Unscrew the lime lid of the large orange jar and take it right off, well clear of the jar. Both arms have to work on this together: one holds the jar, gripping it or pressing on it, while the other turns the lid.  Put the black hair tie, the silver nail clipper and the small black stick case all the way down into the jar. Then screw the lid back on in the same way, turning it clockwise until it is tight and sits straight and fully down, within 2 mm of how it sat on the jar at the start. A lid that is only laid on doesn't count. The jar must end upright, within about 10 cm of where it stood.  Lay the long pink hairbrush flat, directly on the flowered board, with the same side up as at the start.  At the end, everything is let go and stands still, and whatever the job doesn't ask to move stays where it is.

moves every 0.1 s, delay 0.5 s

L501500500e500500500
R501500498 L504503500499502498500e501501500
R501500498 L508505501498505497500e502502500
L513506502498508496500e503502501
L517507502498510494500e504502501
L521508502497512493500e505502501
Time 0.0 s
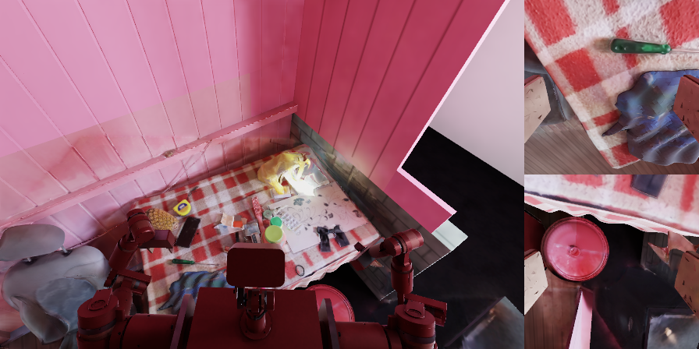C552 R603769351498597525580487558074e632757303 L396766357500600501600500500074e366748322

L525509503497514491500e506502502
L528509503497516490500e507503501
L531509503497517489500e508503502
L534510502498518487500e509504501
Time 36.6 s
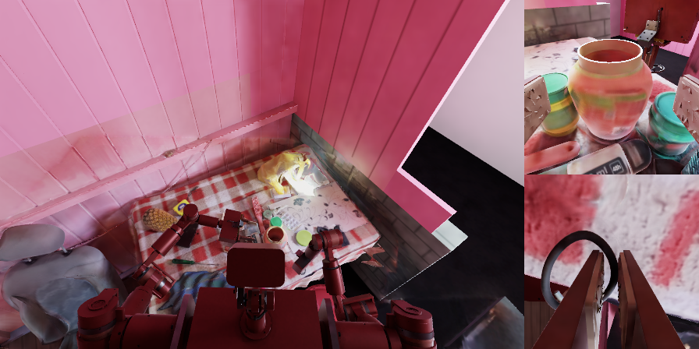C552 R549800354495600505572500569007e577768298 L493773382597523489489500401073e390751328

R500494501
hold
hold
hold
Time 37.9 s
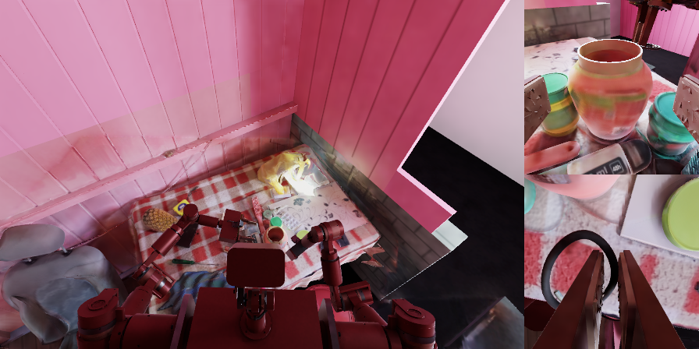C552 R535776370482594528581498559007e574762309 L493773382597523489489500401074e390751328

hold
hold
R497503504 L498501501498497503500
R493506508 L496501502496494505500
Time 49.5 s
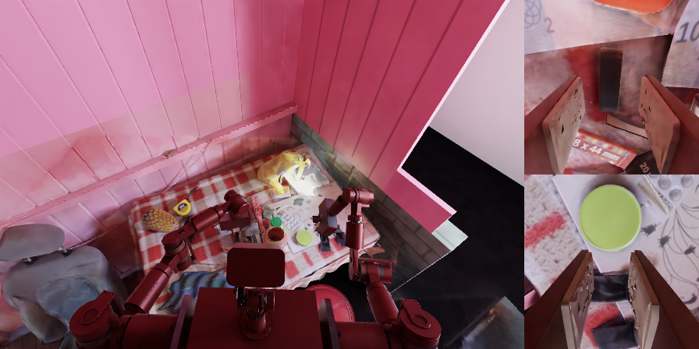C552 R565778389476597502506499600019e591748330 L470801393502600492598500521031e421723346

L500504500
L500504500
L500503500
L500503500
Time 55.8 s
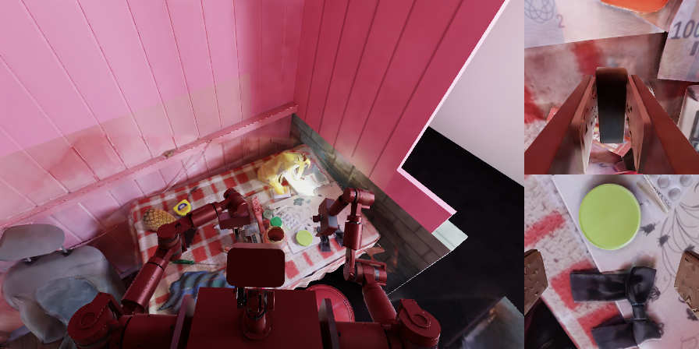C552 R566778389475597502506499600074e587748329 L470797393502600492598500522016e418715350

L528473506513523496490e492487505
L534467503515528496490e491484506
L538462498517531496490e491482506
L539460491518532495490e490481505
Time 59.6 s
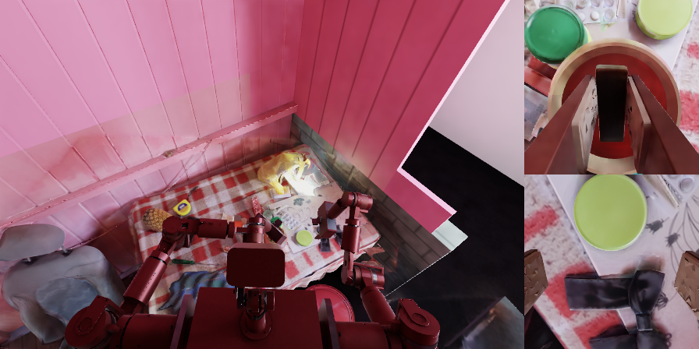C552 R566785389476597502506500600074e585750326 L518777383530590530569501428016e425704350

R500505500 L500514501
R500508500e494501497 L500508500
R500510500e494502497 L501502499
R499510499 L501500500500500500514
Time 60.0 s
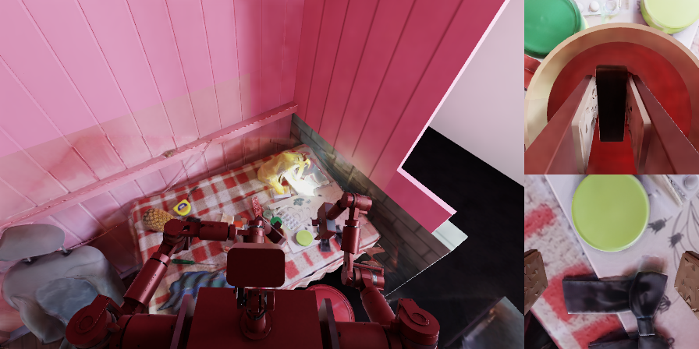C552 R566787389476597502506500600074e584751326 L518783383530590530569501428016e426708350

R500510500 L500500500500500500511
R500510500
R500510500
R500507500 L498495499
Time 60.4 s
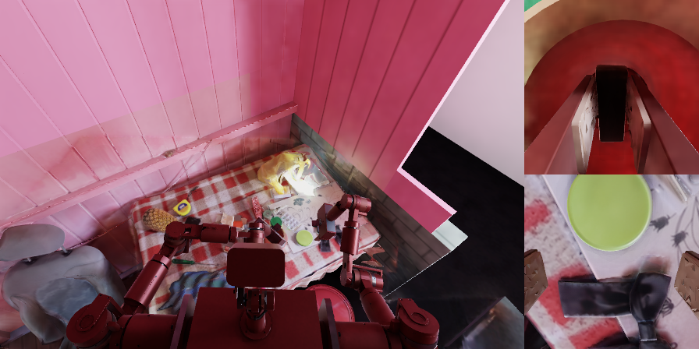C552 R566790389476597502506499600074e584752324 L518786383530591530569501428016e426710349

R500504500 L497489497
R500503500 L497486497
R500503500 L496486498
R500502500 L496487497
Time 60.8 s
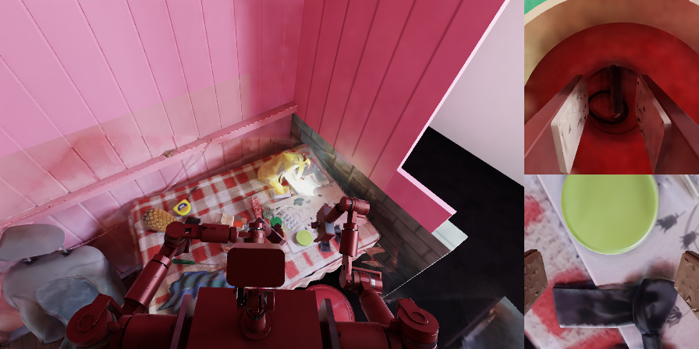C552 R566794389476597502506500600074e583753323 L518786383530591530569501428027e426709349

R500502500 L497487497
R500503500 L497486497e495487504
R500503500 L496487497e494487504
L496487499
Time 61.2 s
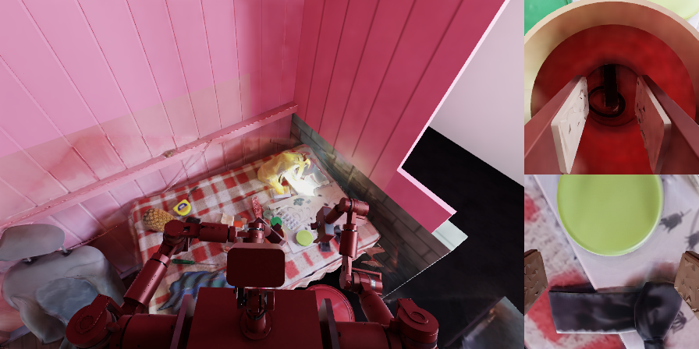C552 R566795389476597502506500600074e583754323 L517782381530590530568502427027e425707350

L495486500
L495486500
L496486500
L496487500
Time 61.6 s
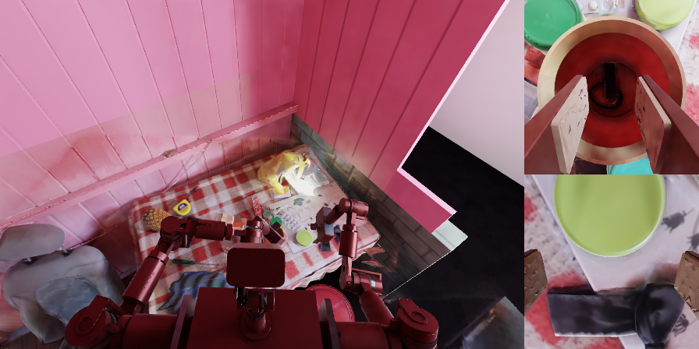C552 R566796389476597502506500600074e583754322 L516776380531590530568501427027e423703351

L496488500
L496489500
L498493500
Re494498500 L496496501500500500533
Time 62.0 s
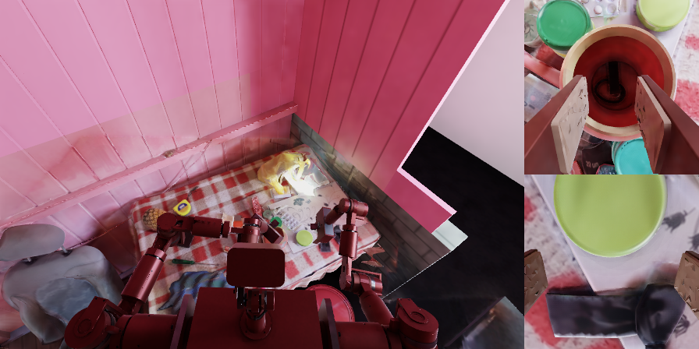C552 R566796389476597502506500600074e583754322 L514771380530591530568502427027e421700352

Re494498500 L493496501500500500533
L492496501500500500510
L493497501
L494497501
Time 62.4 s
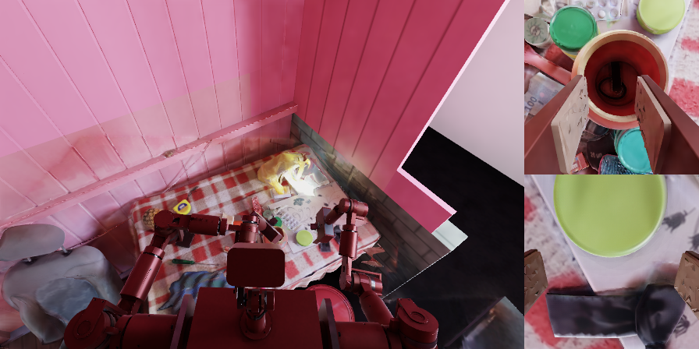C552 R566796389476597502506500600074e583754322 L513766380530590530569502427027e419697353

L495497501
L495498501
L496498501
L496498501
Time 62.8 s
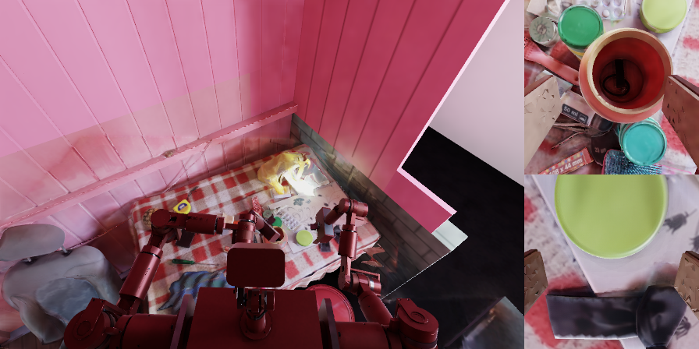C552 R565797389475597502506500600074e582754322 L510765380530590530569501427060e417696353

L496498501
L497498500
L497498500
L497499501
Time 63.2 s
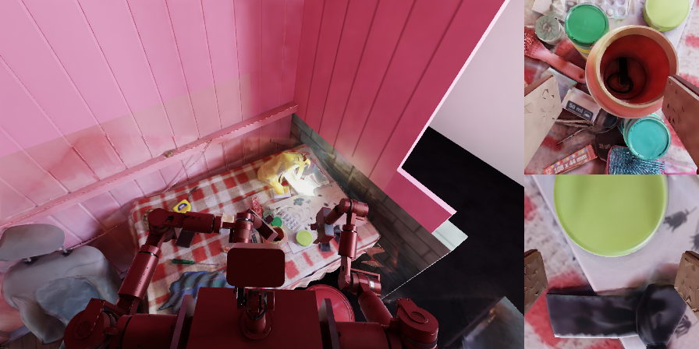C552 R566797389476597502506500600074e582754322 L508764381530590530569501427060e415696354

L498499501
L498499500e497494501
L498499500
L497498501
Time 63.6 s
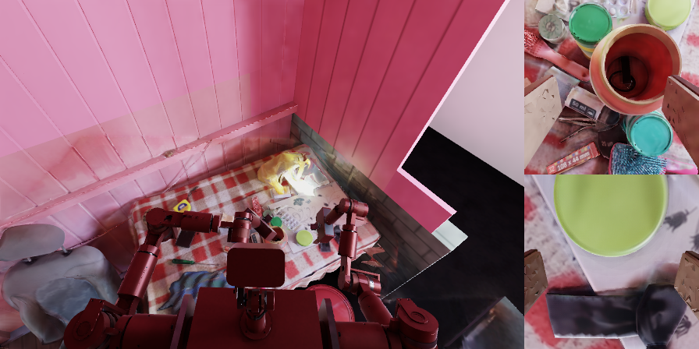C552 R566797389476597502506500600074e582754322 L507763381530590530569501427060e413695354

L498499500
L498499500
L498499500
L498499500
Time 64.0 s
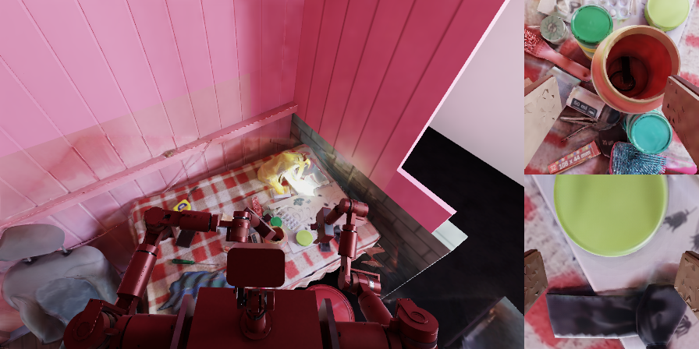C552 R566797389476597502506500600074e582754322 L506762381531590530568501427060e412694354

L497499501
L497499501
hold
hold
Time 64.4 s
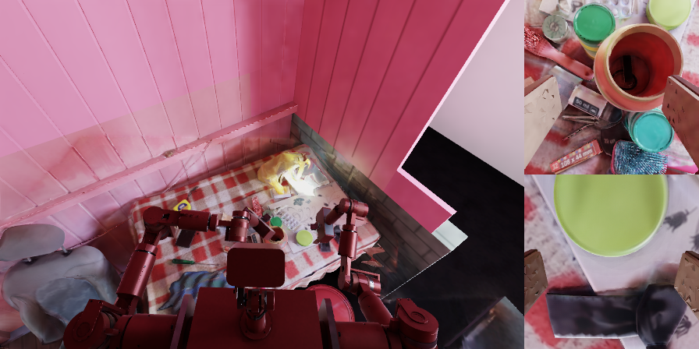C552 R566797389476597502506500600074e582754322 L505762381530590530568501427060e411694354

hold
hold
L500500500499499499500e499501500
L498502500498496499500e498502500
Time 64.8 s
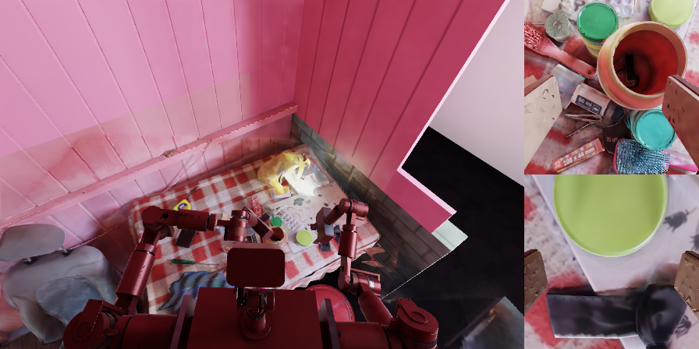C552 R566797389476597502506500600074e582754322 L504762381530590530569501427060e411694355

L496505502496491498500e498504500
L494507503493487497500e497506500
L492510503491483496500e495508500
L490512503490480495500e494510500
L489513503489477495500e493511499
L488514503488475495500e494512499
L486517503487473495500e492513499
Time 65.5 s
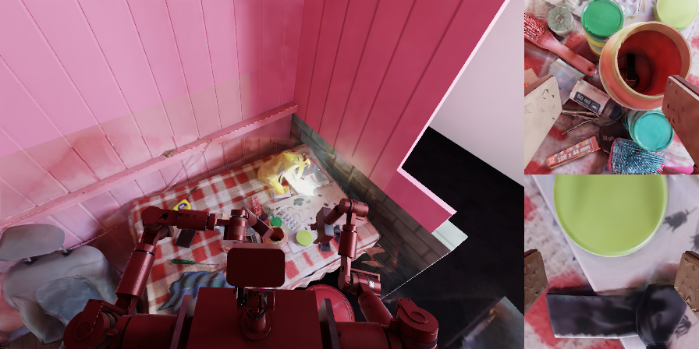C552 R566797389476597502506500600074e582754322 L503763382529591528577495436060e410695355

L485518502486471495500e492513498
L484519502485469495500e492514498
L484520501485469496500e492515498
L483520499485469496500e492515497
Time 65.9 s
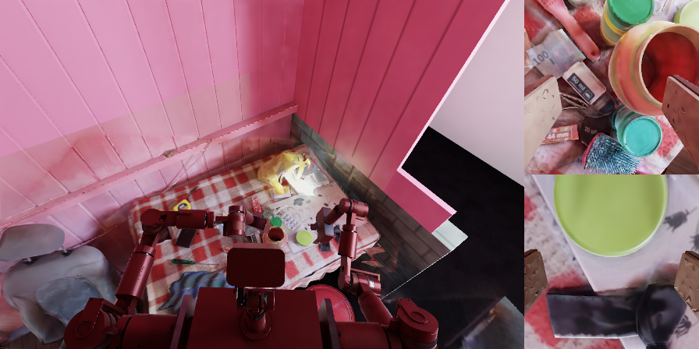C552 R566797389476597502506500600074e582754322 L498768384527593523593481468060e407699354

L483520499485468497500e491515497
L484520498485469498500e493514497
L485519497486470498500e493514496
L485518497487471499500e492513496
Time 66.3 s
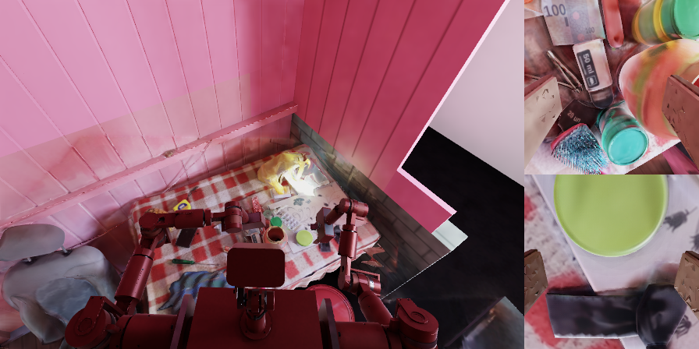C552 R566797389476597502506500600074e582754322 L491776385525596514595473517060e404705354

L485518496487474500500e493512496
L487516496488476500500e494511496
L489514496490478500500e494510497
L490512496492482500500e494508497
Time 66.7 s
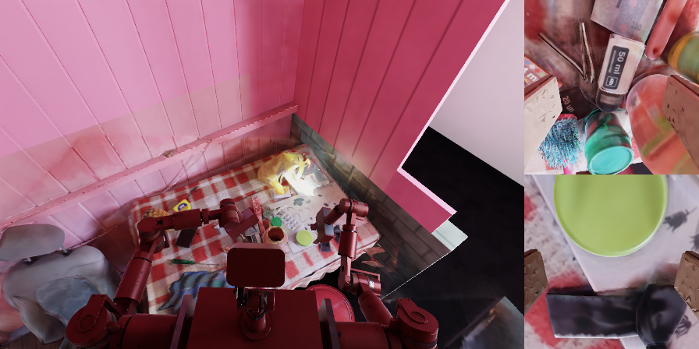C552 R566797389476597502506500600074e582754322 L484785384524597505574478564060e401711352

L492510497493486500500e495507497
L494507498495489500500e497505498
L496504499497494500500e498503499
L498502500e500501500
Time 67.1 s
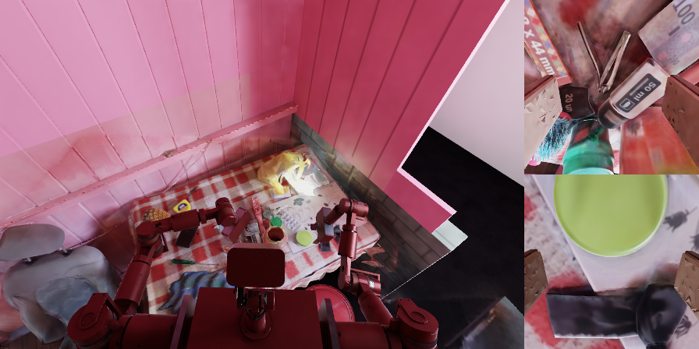C552 R566797389476597502506500600074e582754322 L479791383524597497545492589060e399715351

hold
hold
hold
hold
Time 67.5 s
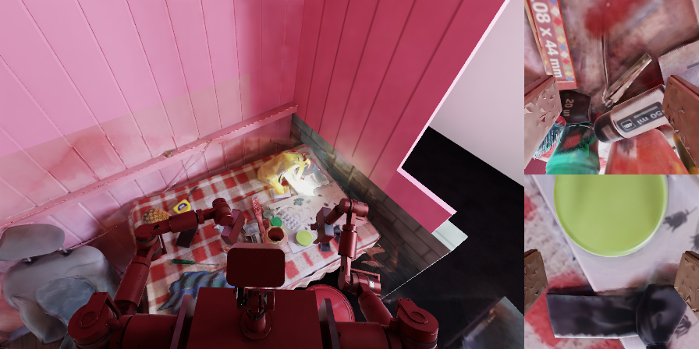C552 R566797389476597502506500600074e582754322 L476794382524597493531499595060e397717350

L499505499500497500460
L497509499500495500460
L497510499500496500481
L498507499500497500492
L498506499
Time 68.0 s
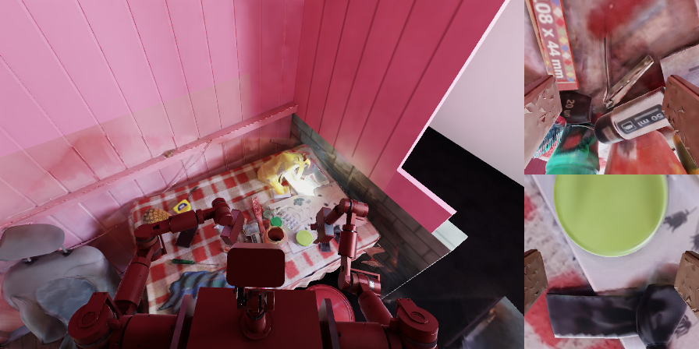C552 R566797389476597502506500600074e582754322 L476794382524597493530499595060e397718350

L498507500500498500500
L499508500
L499507499
L499505499500499500500
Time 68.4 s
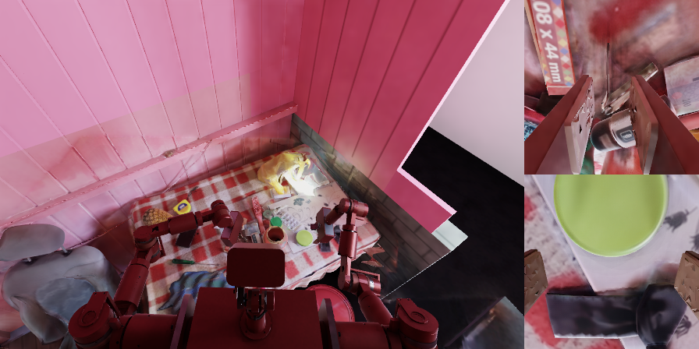C552 R566797389476597502506500600074e582754322 L475797382525597494524499597018e396719349

L500505500
L500505501
L500505500
L500504500
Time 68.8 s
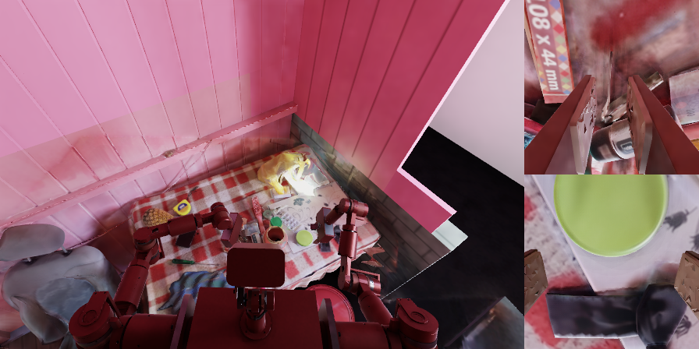C552 R566797389476597502506500600074e582754322 L475800381525597495523499597017e395721349

L500504500
L500503500
L500503500
L500503500
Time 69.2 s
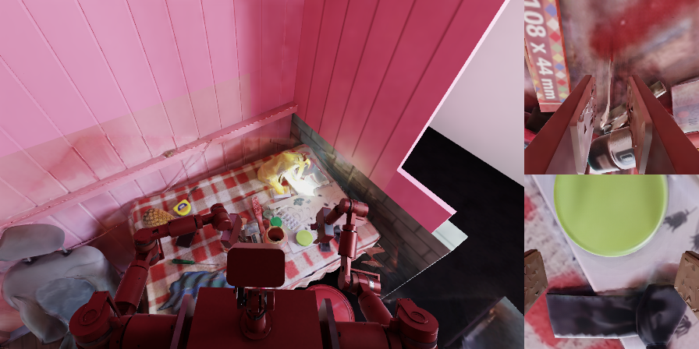C552 R566797389476597502506500600074e582754322 L474802382525597495521500598017e395722348

L500502500
L500502500
L500502500
L500503500
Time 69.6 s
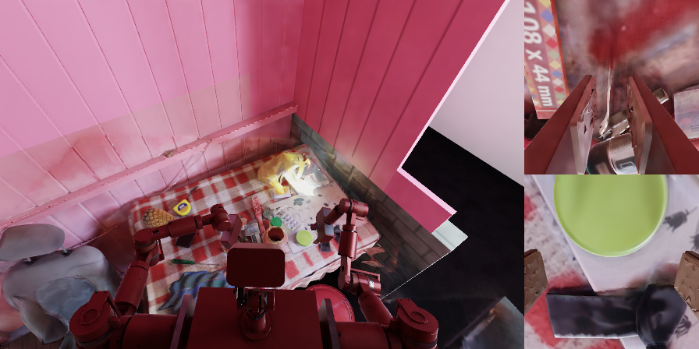C552 R566797389476597502506500600074e582754322 L474804382525597495521500598017e395723348

L500503500
L500502500
L500502500
L500503500
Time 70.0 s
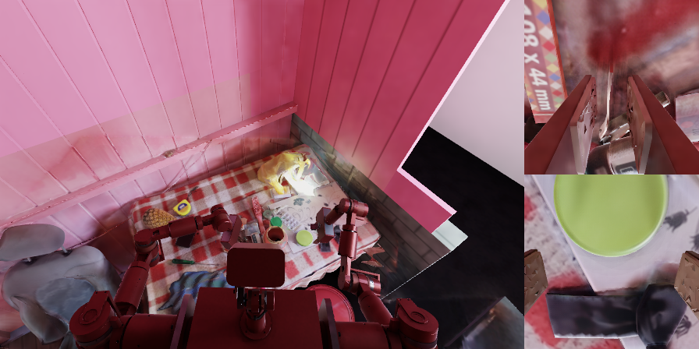C552 R566797389476597502506500600074e582754322 L474804382525597495521500598017e395723348

L500503500
L500502500
hold
hold
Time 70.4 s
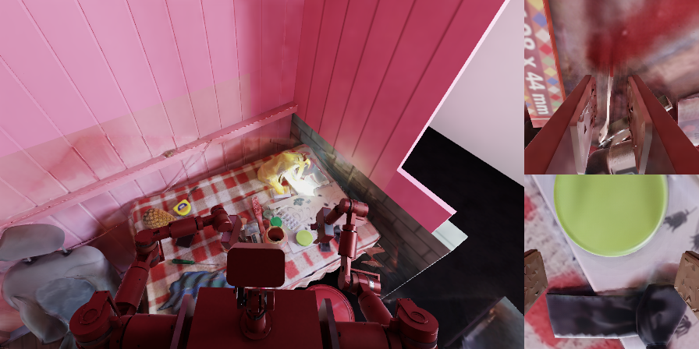C552 R566797389476597502506500600074e582754322 L474805382525597495521500598017e396724348

hold
hold
L500501500500500500484
L500501500500500500484
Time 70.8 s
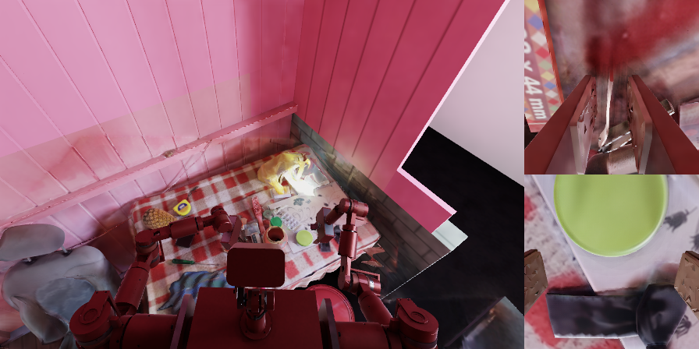C552 R566797389476597502506500600074e582754322 L474806382525597495521500598017e396724348

hold
hold
hold
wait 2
L500494500
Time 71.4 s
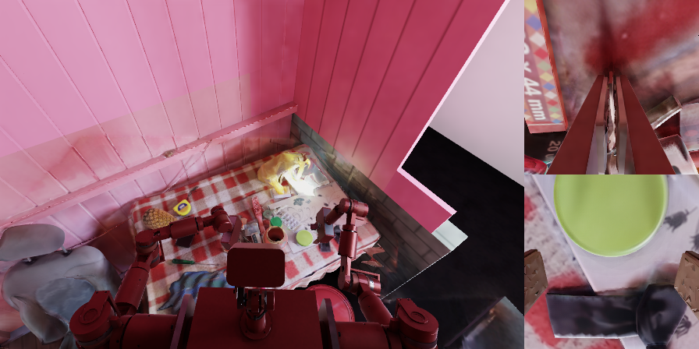C552 R566797389476597502506500600074e582754322 L474806382525597495521499598003e396724348

L500488500
L500486500
L500485501
L500485500
L500485500
L500486500
L500486501
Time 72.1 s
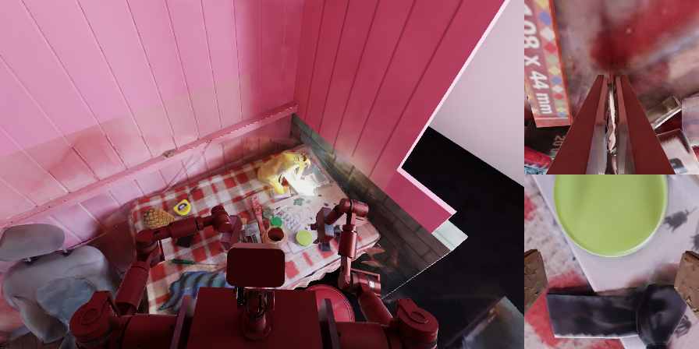C552 R566797389476597502506500600074e582754322 L474804381525597495522500598003e396723348

L500491501
L500497500
hold
hold
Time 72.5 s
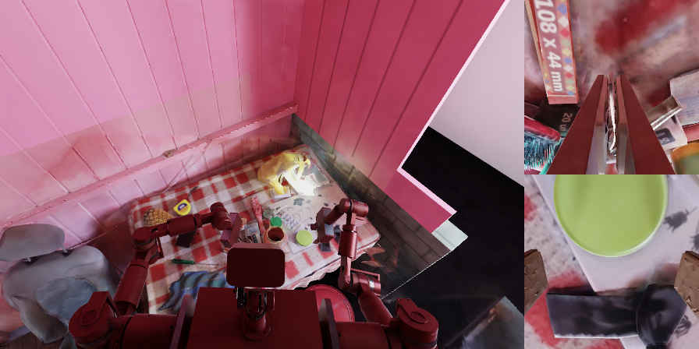C552 R566797389476597502506500600074e582754322 L474798381525597495522500598003e395720349

hold
L501499501501501500498e501499500
L503496504503505500498e501497501
L505493507507511500498e502495502
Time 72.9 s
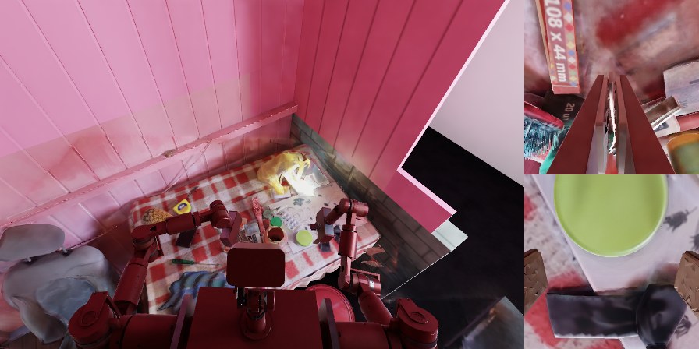C552 R566797389476597502506500600074e582754322 L474795381525597495522499598003e394718350

L508489510511517500498e502492503
L512485512514521500498e503489504
L514482514517525500498e504487505
L516479515519529501498e504485505
L518476515520531503498e506484505
L521473514521533504498e507483505
